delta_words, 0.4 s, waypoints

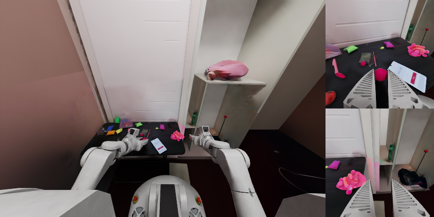R 252 555 530, 1 58 82, 100 0 -2, 59. L -140 565 501, 27 61 74, 94 0 -34, 38. Base. Camera 633, 0 50 87, 100 0 0

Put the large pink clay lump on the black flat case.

R right 0 open 1 L left 150 down 2 near 27 ccw 24 close 38 B500500500
